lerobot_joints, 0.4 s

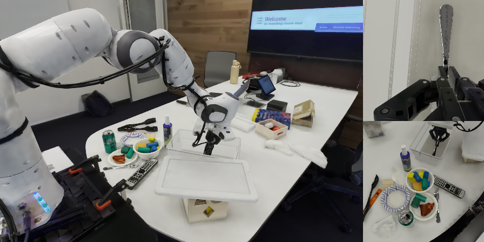R joints -11 68 -3 -74 18 127 34, 645 -103 39, -17 25 -95, 87 50 -2, 10. Camera 0 -570 635, 65 62 -44, 69 -73 -1
{"j1.pos": -10.5, "j2.pos": 68.0, "j3.pos": -3.4, "j4.pos": -73.9, "j5.pos": 17.9, "j6.pos": 127.0, "j7.pos": 34.4, "grip.pos": 12}

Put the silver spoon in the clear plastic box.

{"j1.pos": -10.4, "j2.pos": 71.4, "j3.pos": -2.9, "j4.pos": -70.1, "j5.pos": 18.5, "j6.pos": 128.2, "j7.pos": 34.8, "grip.pos": 0}
